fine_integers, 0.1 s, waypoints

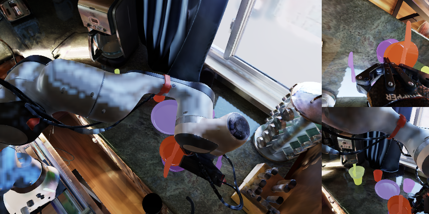R 474 -389 117, -7 25 -97, -37 89 26, 2. Camera 198 -519 921, 37 38 -85, 72 -69 0
47428,-38940,11695,5919,-30362,-4027,203

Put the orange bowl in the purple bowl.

47539,-39801,11562,5784,-30220,-3565,22
